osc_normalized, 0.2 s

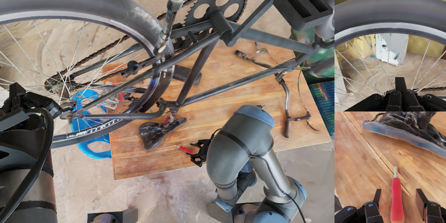R 346 -91 57, 35 66 -67, 89 -46 0, 48. L 315 276 844, 88 35 -31, 40 -91 8, 0. Camera 143 40 1168, 35 -2 -94, -6 -100 0

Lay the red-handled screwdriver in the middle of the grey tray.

[-0.001, -0.002, -0.002, 0.000, -0.007, 0.008, -0.08, 0.000, 0.000, 0.000, 0.000, 0.000, 0.000, 1.00]
